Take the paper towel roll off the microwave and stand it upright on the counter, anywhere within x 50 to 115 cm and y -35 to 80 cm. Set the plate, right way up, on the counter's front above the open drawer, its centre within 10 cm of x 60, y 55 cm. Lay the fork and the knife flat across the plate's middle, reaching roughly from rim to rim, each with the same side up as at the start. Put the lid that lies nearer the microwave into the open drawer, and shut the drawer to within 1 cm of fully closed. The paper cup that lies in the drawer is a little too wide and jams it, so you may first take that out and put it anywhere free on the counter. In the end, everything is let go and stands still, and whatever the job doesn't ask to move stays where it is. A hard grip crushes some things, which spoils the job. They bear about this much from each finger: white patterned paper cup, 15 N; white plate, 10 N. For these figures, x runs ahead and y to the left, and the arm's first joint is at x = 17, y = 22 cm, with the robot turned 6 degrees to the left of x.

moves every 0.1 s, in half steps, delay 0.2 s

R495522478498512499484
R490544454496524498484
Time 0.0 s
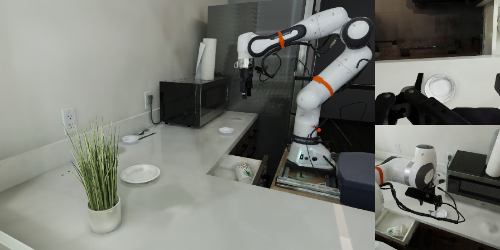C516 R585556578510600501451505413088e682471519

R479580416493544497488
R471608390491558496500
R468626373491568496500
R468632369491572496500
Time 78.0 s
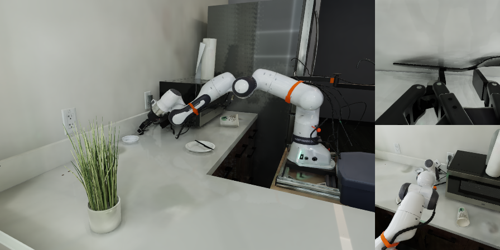C516 R424610599434572520470500404040e576538565

R499504493
R502504496
hold
R502502505
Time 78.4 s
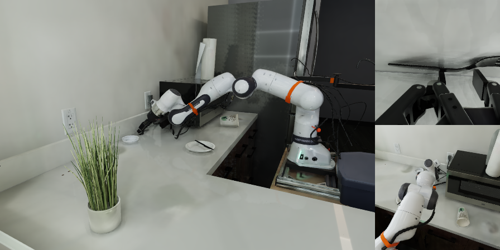C516 R424610598434573520471500404040e576538565

R502500505
R501500503
hold
hold
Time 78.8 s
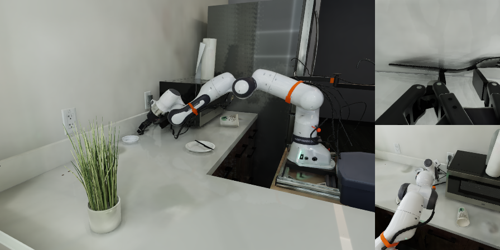C516 R424610598435573521470501405040e575538564

hold
R508498497498500499500
R515500496497500497500
R525502494
R535504490496500494500
R545504488495500491500
R555506486494500489500
R562508484494500489500
R567508482492500488500
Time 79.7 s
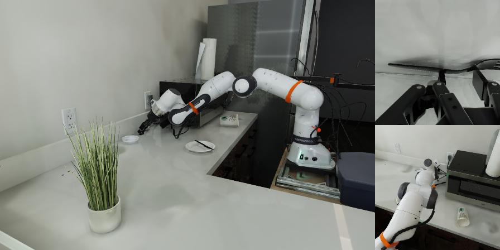C516 R425610597436574520471501404040e576536564

R572510482493502486500
R573508480493502486500
R575506479493500486500
R576506478493500486500
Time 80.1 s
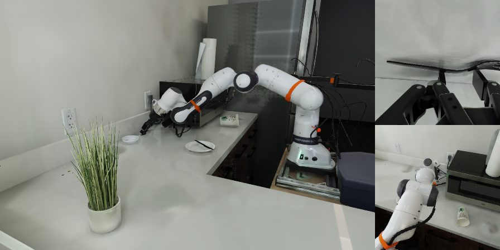C516 R430610596439577520470501404040e577529565

R578506478493500486500
R579508477493500486500
R580508475493500486500
R579508472493500486500
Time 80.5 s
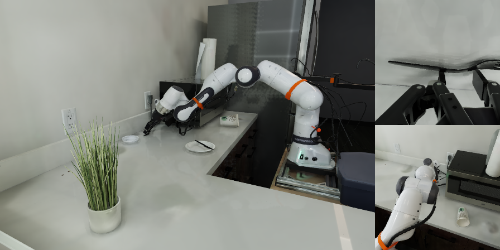C516 R435610595442579519471501404040e579523566

R579506472493500486500
R580508470493500486500
R580510470493500486500
R580510470491502485500
